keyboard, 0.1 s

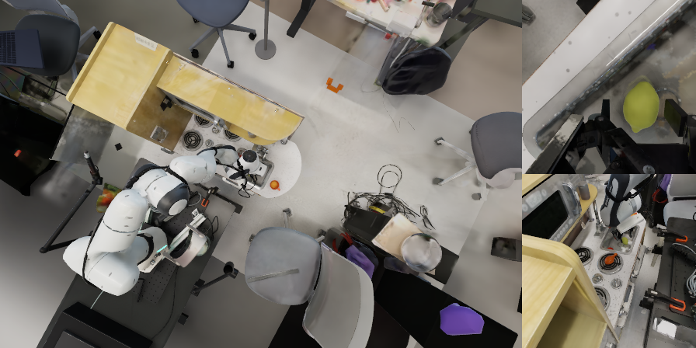R -60 1305 103, -4 98 -18, -37 15 92, 62. Camera 1275, 0 100 8, 100 0 0

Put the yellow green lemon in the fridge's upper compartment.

> f3
